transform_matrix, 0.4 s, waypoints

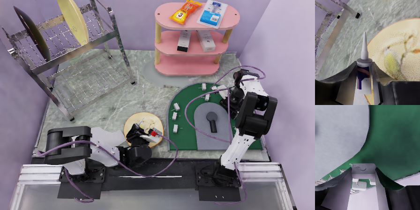R 310 -416 56, -7 1 -100, 74 -67 -6, 38. L 206 72 86, 98 -11 -16, -19 -74 -65, 26. Camera -175 -9 962, 50 -1 -87, 2 -100 3
right matrix: 0.671 0.738 -0.072 0.310 0.740 -0.673 0.007 -0.416 -0.044 -0.058 -0.997 0.056; gripper: 0.038
left matrix: 0.050 -0.188 0.981 0.206 -0.669 -0.735 -0.107 0.072 0.741 -0.651 -0.162 0.086; gripper: 0.026

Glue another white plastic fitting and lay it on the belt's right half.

right matrix: 0.671 0.741 -0.033 0.319 0.741 -0.672 -0.018 -0.427 -0.035 -0.012 -0.999 0.055; gripper: 0.000
left matrix: 0.050 -0.187 0.981 0.206 -0.668 -0.736 -0.106 0.072 0.742 -0.650 -0.162 0.086; gripper: 0.000
